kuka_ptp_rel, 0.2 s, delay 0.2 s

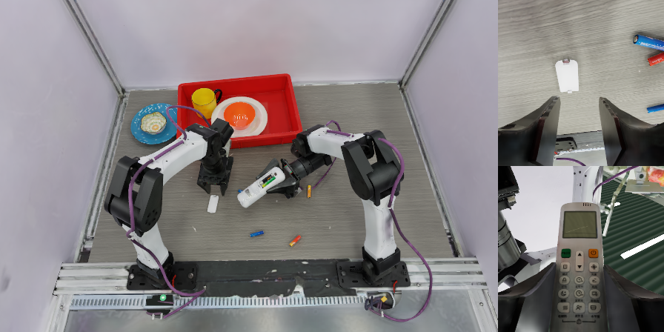R joints 27 120 77 -76 -83 61, 213 -2 175, -51 86 -10, -86 -51 0, 47. L joints -28 101 73 -58 1 -19, 254 151 65, 3 -4 -100, -16 -99 3, 43. Camera -176 18 947, 50 3 -86, -1 -100 -4

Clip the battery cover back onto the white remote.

R: GRIP(35.8)
L: PTP_REL {A1 -0.11, A2 -0.02, A3 0.15, A4 -0.20, A5 -0.01, A6 -0.09}
L: GRIP(44.4)
